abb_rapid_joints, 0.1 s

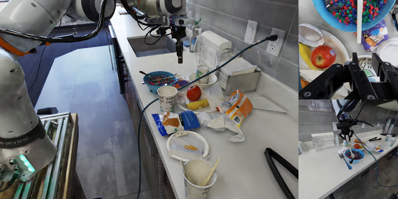R joints 35 56 -2 -53 -11 103 59, 656 375 153, 2 -25 -97, 40 89 -22, 29. Camera 300 -542 560, 16 82 -55, 97 -22 -5
MoveAbsJ [34.6,56.4,-1.7,-53.4,-11.4,103.4,59.3], vmax, fine, tool0;
g_MoveTo 28.6;

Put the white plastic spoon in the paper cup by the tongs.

MoveAbsJ [34.5,57.1,-1.6,-53.5,-11.2,103.6,59.1], vmax, fine, tool0;
g_MoveTo 27.8;
